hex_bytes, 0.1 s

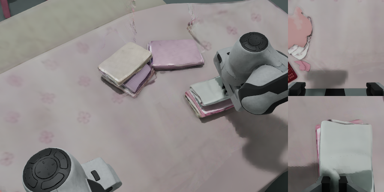R 280 895 577, -2 99 12, -30 -12 95, 9. L -139 711 149, -1 100 2, 83 0 55, 78. Camera 1019, 0 85 52, 100 0 0

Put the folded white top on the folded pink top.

8027D585D82D7FE802FFF800800800800800800000
